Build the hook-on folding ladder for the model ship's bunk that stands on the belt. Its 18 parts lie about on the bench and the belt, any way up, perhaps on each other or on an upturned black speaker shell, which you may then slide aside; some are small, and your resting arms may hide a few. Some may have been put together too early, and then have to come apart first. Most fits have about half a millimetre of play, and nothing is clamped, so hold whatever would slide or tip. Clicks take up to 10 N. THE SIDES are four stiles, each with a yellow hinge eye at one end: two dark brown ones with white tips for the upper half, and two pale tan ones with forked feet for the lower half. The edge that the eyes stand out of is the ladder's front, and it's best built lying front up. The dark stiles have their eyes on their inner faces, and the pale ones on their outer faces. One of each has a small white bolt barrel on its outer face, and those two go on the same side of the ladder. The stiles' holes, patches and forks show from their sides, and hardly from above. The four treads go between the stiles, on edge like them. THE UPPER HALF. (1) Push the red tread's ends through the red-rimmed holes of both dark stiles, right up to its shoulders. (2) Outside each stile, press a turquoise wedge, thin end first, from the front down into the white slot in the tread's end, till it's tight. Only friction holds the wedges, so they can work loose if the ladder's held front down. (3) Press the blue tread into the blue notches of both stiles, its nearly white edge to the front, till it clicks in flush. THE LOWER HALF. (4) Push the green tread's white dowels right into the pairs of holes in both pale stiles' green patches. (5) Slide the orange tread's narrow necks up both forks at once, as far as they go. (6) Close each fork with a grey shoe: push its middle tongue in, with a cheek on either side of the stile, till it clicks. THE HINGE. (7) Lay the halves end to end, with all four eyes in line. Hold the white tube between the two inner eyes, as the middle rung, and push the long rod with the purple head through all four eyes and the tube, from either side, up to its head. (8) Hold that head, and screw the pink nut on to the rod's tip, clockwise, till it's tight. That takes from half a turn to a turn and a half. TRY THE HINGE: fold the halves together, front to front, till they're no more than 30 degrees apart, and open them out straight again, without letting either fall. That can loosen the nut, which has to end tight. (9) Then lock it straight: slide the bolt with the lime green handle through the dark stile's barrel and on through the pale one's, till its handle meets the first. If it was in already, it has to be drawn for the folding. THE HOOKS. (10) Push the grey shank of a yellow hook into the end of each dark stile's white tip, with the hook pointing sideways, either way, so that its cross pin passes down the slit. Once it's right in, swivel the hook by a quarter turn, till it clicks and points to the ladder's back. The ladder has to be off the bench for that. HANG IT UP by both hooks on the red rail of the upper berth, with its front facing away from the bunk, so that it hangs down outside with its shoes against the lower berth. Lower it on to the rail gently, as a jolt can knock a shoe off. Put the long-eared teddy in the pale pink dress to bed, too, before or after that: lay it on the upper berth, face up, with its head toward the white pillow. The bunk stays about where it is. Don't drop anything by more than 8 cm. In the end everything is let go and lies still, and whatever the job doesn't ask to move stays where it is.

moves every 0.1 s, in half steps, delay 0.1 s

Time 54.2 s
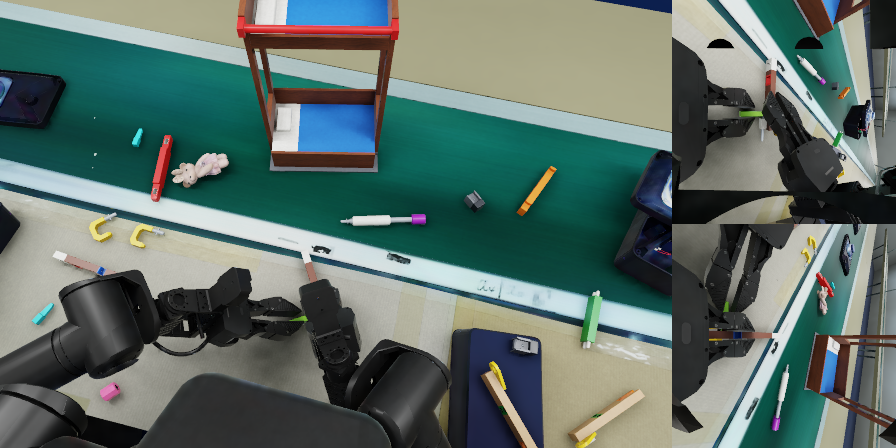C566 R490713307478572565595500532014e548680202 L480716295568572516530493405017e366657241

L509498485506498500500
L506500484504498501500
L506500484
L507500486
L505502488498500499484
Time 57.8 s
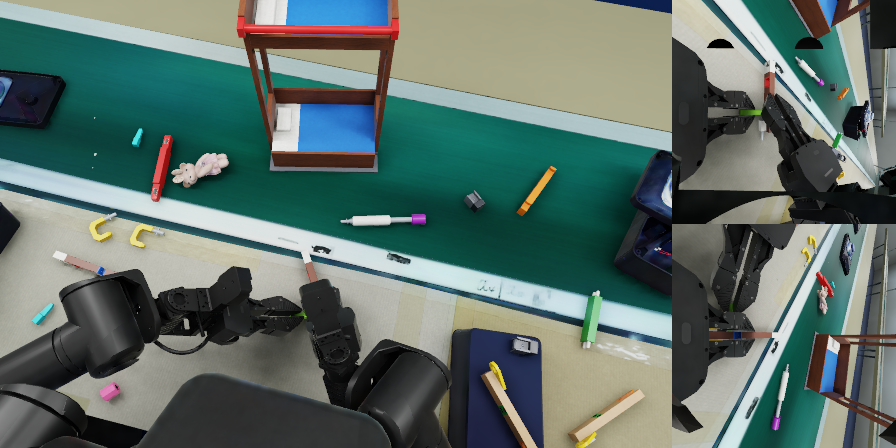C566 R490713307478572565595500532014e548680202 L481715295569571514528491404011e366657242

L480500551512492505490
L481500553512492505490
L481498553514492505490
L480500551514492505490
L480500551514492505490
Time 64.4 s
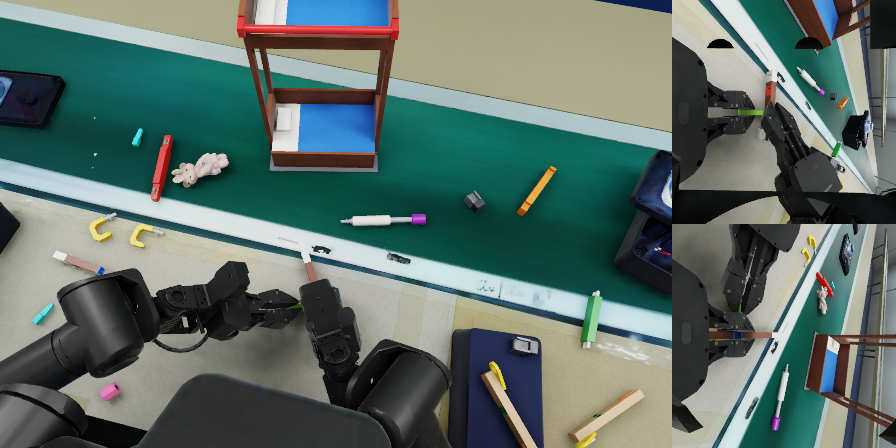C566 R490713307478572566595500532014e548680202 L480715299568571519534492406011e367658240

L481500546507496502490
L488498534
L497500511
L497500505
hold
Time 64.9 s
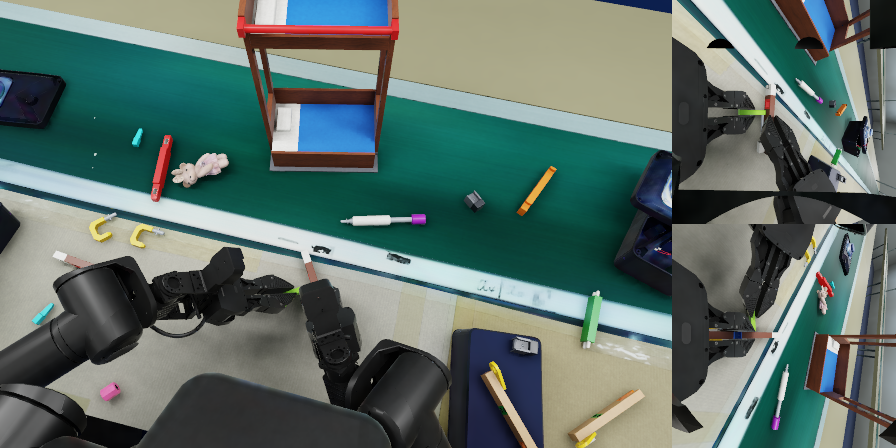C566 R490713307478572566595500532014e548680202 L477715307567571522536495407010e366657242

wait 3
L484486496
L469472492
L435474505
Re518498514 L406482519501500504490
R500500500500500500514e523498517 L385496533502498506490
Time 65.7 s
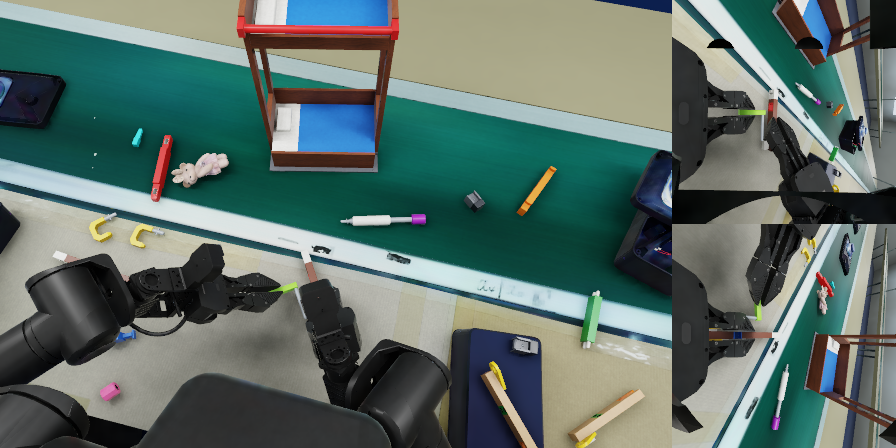C566 R490713307478572565595500532014e549680203 L465710307567571522535496407010e361650238

R501500502499498498511 L382502538503498505490
R499498502500500500509 L374506540502496506490
R499494504 L376504539502496506490
R501506504e526496514 L376504541503496505490
R502520501499500498500e531494517 L378502541
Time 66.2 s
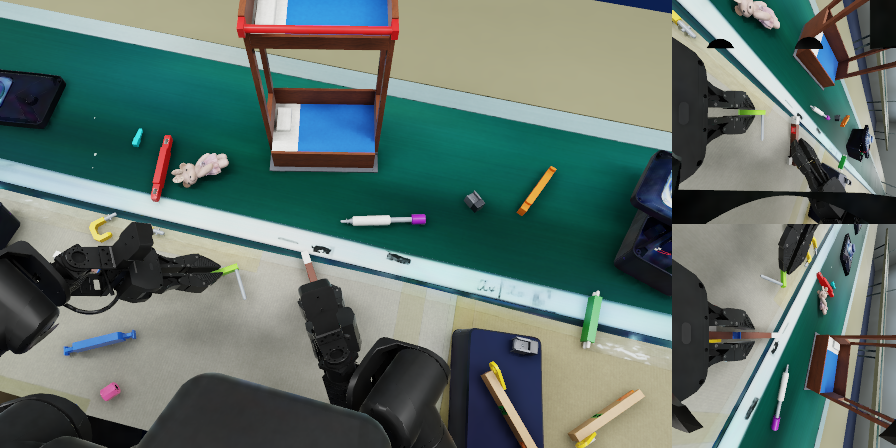C566 R489713307478572565595500532024e551680204 L439709316565572524535499406010e355640231

R504518501499500496476 L395512534
R500506500499500498476 L415520529501496504490
R500500500500500500485 L454528514
R500500500500500500487 L485528504
R500500500500500500487 L500522500
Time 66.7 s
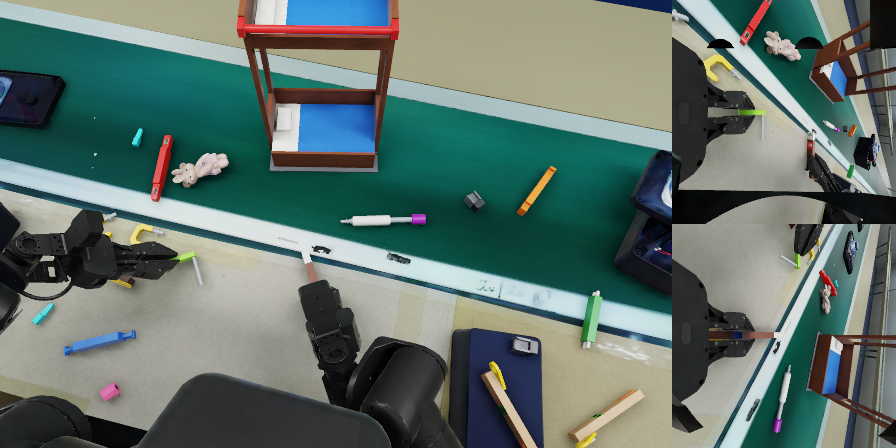C566 R490716307479573565595499532014e554679206 L419713322563573525537500407010e355638229

R500500500500500500487e515496510 L500514500
Re515496510 L500506500
hold
hold
hold
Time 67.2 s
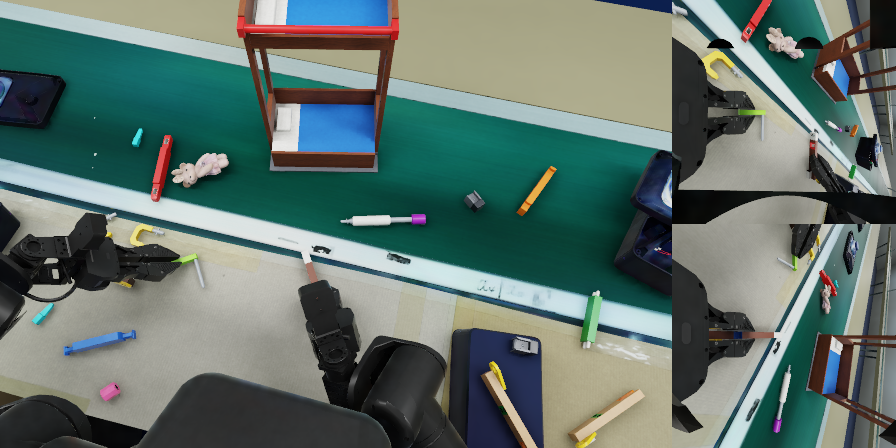C566 R490716307479573565595499532014e556679207 L419715322563573525537500407010e355639229

L500502500500500500514
L500500500500500500513
L500500500500500500511
hold
L496482499
L493464498
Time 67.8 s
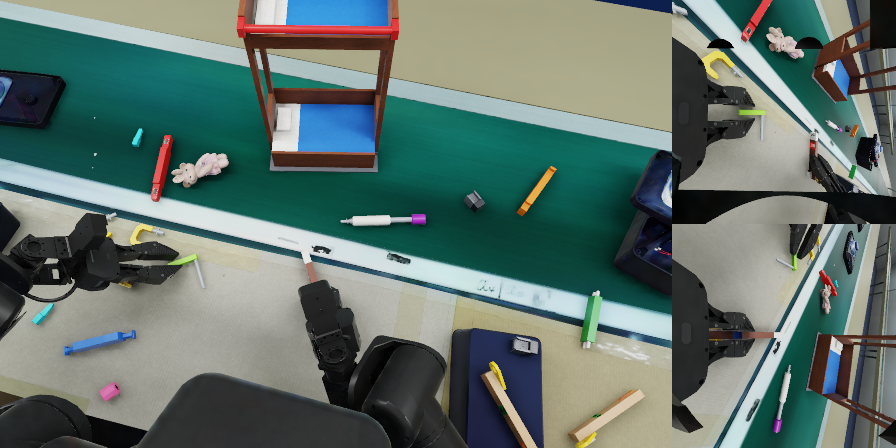C566 R490716307479573565595499532014e556679207 L419714322563573525537500407022e355639229

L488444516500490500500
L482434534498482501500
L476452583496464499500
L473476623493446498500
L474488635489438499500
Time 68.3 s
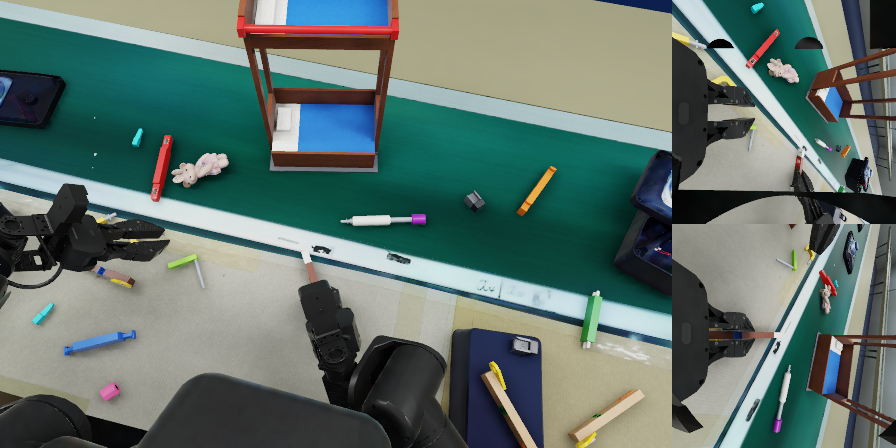C566 R490716307479573565595499532014e556679207 L413704337555574538561496421022e356640235

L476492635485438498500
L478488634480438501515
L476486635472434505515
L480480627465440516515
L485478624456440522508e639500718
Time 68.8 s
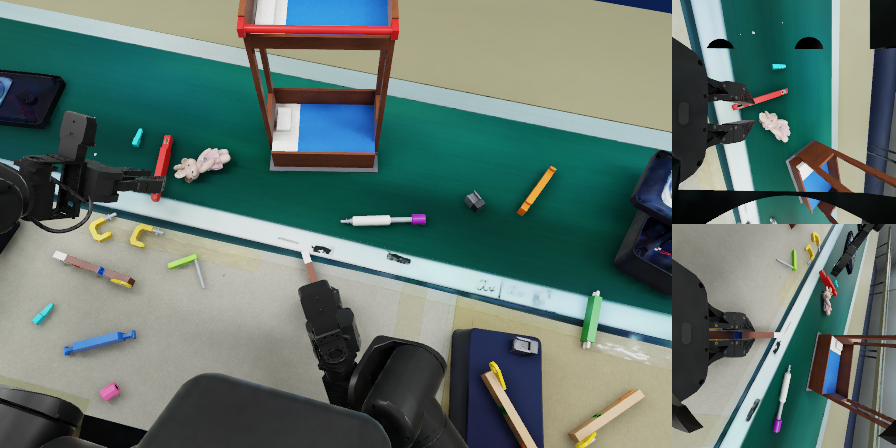C566 R490716307479573565595499532014e556679207 L404705368525586545594489469037e366645264

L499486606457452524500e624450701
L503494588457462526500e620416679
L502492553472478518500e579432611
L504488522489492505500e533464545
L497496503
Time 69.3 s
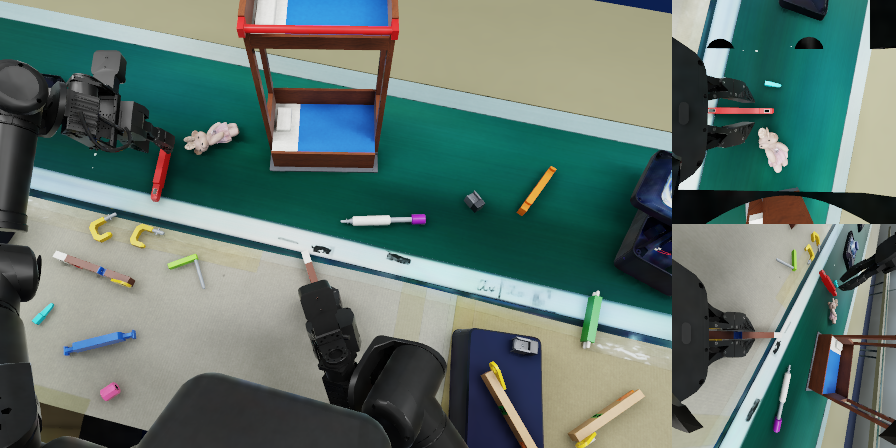C566 R490716307479573565595499532014e556679207 L403704383503597526600498496040e386640294

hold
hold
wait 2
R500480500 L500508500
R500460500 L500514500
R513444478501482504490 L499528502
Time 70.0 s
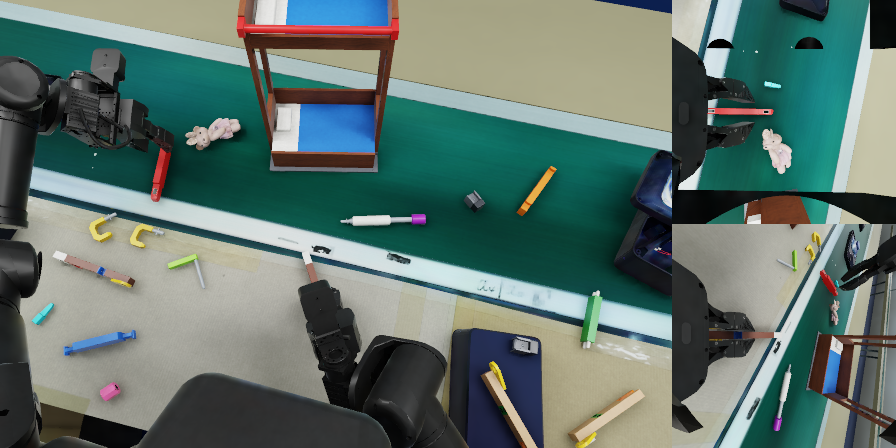C566 R490713307479573565595498533014e561676208 L404705383503597525600498496040e386639294

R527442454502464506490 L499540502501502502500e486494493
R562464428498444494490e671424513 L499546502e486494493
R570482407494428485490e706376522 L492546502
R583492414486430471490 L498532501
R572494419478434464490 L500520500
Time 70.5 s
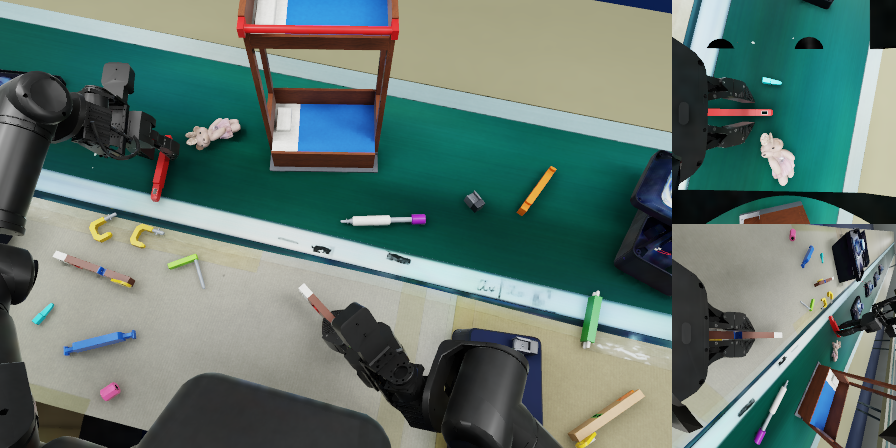C566 R501706285454580538565500576014e587662212 L403715384502597526600499495040e385639294

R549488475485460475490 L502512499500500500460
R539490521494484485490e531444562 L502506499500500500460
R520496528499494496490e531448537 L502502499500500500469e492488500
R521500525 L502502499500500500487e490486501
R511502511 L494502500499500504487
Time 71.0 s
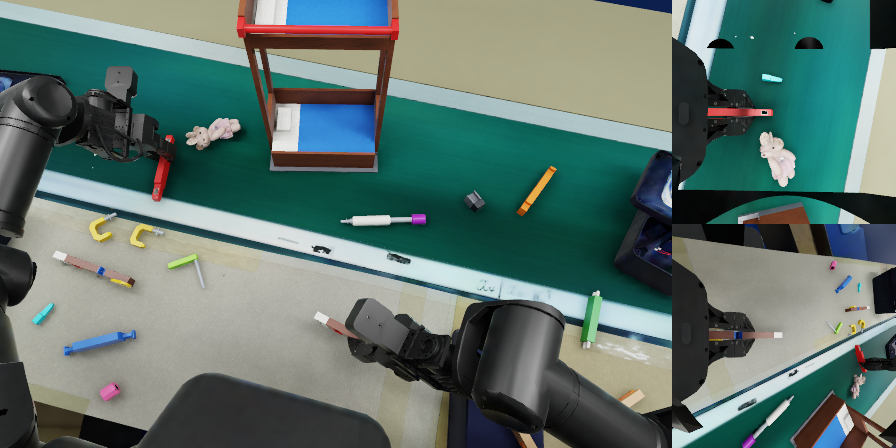C566 R509704284458588523548500587014e597648225 L404716384503597526600498495014e384638293

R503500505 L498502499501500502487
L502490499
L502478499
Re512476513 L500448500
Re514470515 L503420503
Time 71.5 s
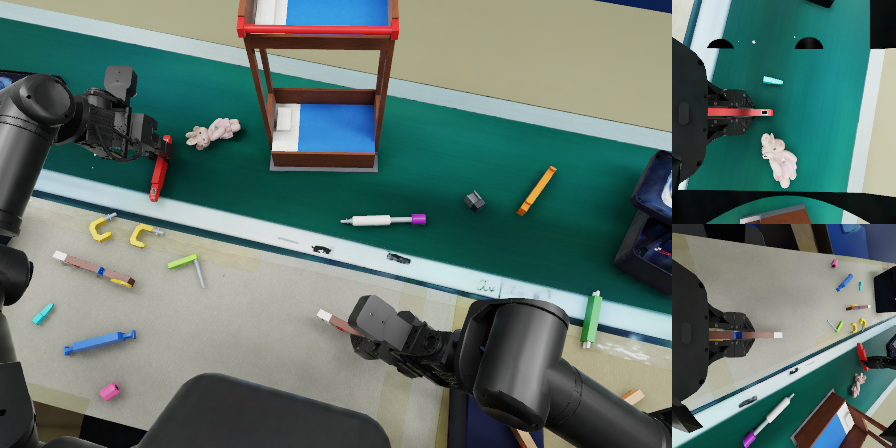C566 R509704284458587524549500587014e599646226 L403712383501597525600500495014e383637293

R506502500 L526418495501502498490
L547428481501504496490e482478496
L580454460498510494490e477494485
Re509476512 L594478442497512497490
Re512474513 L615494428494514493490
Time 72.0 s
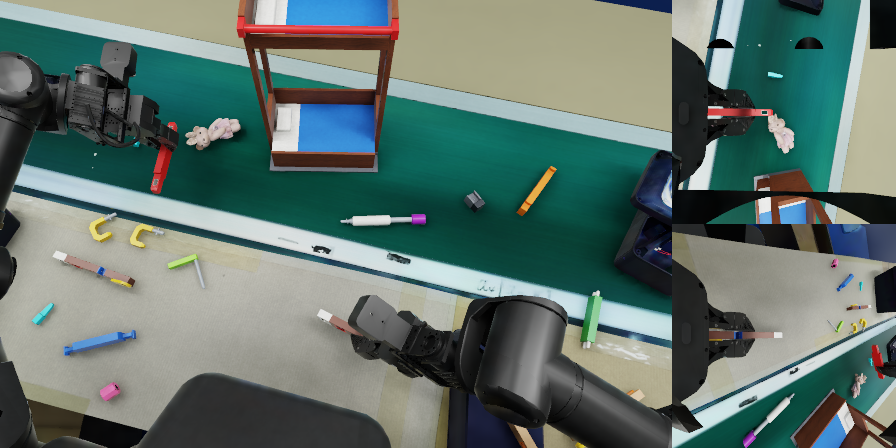C566 R509704284458588524548500587014e600644227 L415697378506597525600496491014e381634293

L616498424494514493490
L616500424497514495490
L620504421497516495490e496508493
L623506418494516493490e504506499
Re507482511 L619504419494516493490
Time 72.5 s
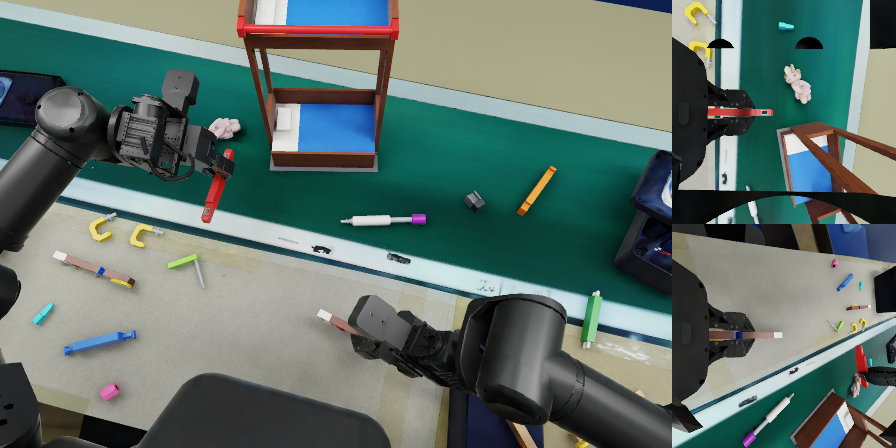C566 R510704284458588524548499587014e601641228 L448696358515597521597489478014e381641290

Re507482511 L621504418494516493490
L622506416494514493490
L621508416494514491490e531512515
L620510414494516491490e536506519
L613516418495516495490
